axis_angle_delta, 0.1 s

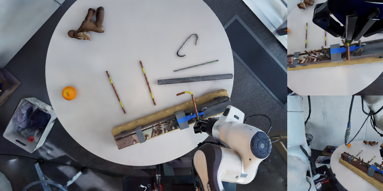R 534 1 234, -7 22 -97, 26 -94 -23, 8. Camera 757 231 1100, -13 1 -99, 1 -100 -1

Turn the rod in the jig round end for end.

position: 1.9 -1.6 -0.9; rotation: 0.16 0.06 0.98 25.4; gripper: 0.0
